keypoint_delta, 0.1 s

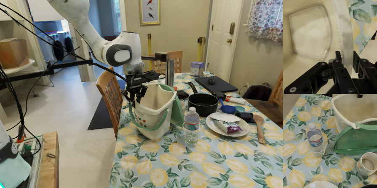R -51 405 730, 1 100 1, -86 1 -51, 19. Camera 600, -3 43 90, 100 6 0

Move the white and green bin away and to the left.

R486446512490499499528501512
